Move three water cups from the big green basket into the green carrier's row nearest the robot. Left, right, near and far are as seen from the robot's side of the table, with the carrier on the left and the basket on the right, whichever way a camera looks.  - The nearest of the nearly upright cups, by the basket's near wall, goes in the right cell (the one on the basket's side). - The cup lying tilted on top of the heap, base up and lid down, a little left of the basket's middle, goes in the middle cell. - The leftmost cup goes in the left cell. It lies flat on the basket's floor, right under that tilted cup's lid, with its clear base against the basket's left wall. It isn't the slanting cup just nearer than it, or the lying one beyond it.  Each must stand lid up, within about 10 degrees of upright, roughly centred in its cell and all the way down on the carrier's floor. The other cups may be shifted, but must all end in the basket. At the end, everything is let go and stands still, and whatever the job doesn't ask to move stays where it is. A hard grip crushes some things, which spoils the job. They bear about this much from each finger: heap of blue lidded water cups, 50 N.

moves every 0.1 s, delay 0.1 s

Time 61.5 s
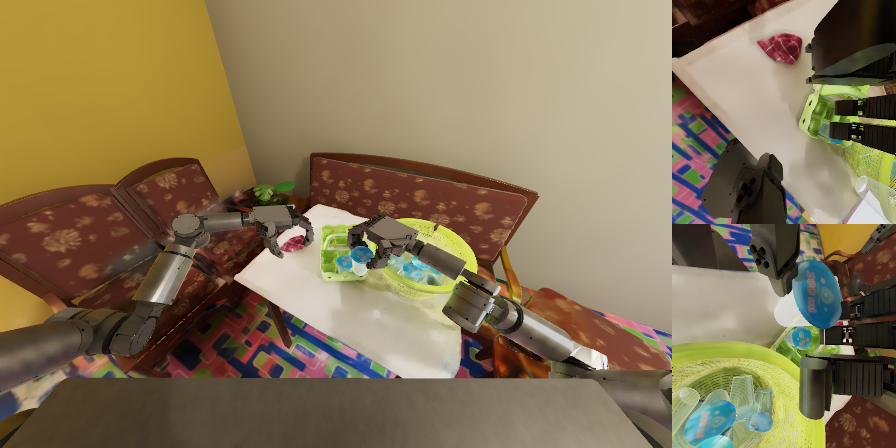C539 R520618346465593494525503403043e620624275 L461619360506595470563519575080e387612289 E500539

R466557486499505500500e448533450
R468551481498503499500e453523453
R473539481498502499500e462514462
R483523487e477507476
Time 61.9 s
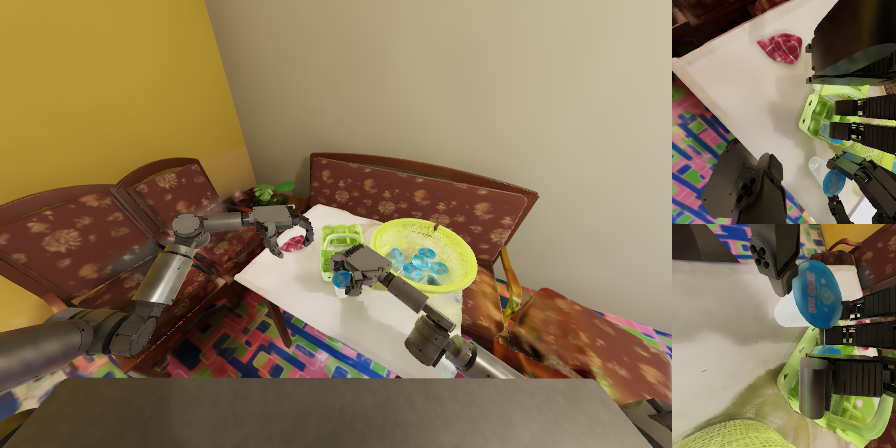C539 R506641340466594494520501402043e601636256 L461619360506595470563519575080e387612289 E500539

R493509494e491502491
R499502499
hold
hold
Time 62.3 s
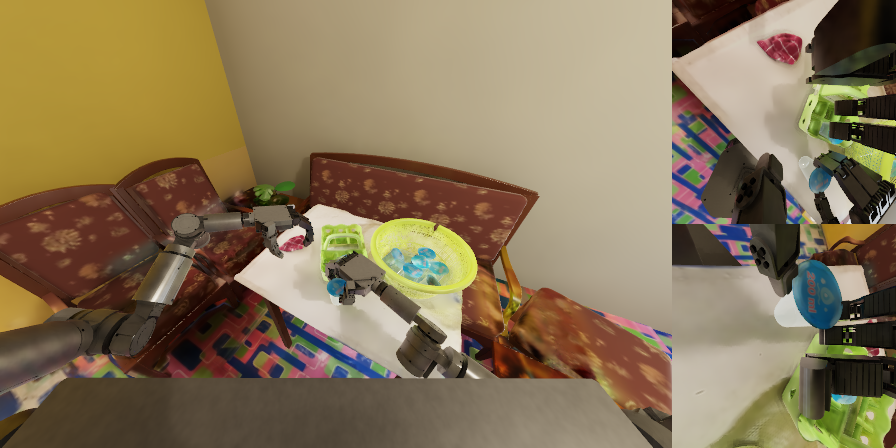C539 R503645337466594494519500402043e596638251 L461619360506595470563519575080e387612289 E500539

hold
R499505500
R499511500500500499500
R499512499
R499511499500500499500
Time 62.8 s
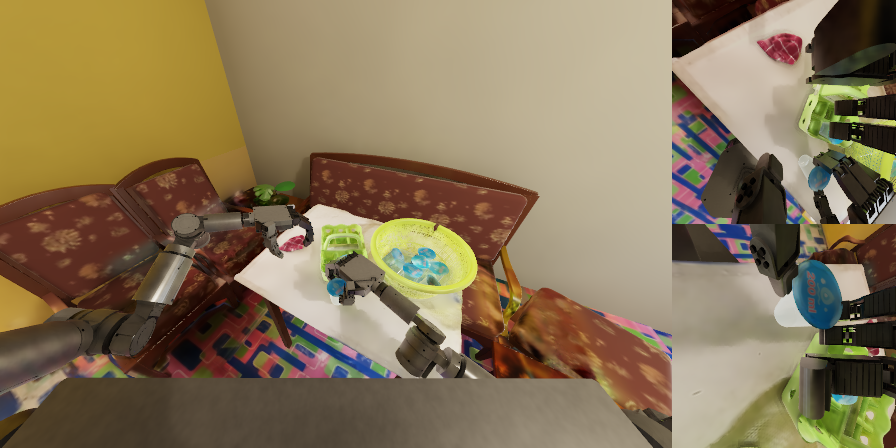C539 R503647337466594494519501402043e596638250 L461619360506595470563519575080e387612289 E500539

R500510500
R500508500
R500507500
R500506500
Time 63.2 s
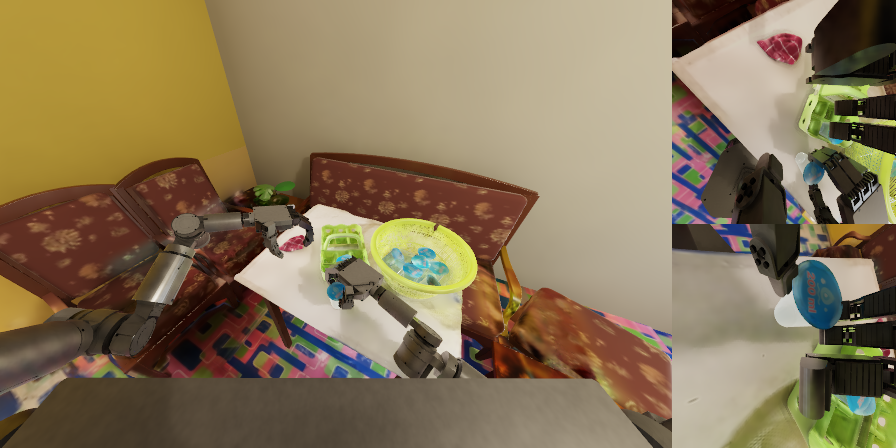C539 R503652337467594494519500402043e594638247 L461619360506595470563519575080e387612289 E500539

R500503500500500499536
R500501500500500499536
R500501500500500500514
hold
